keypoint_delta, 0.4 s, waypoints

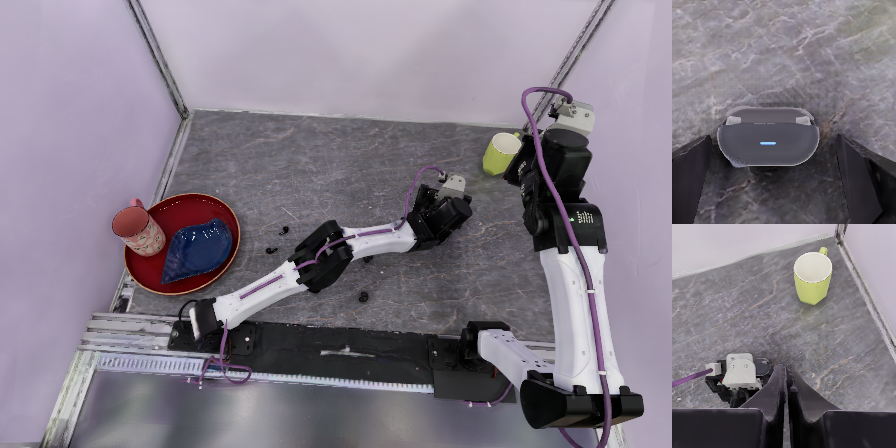R 361 561 473, 28 32 90, 94 9 -32, 0. L 298 892 581, 29 35 89, 95 -1 -31, 83. Camera 919, 1 87 50, 100 -1 0

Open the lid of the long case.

L498509503504500500495501502
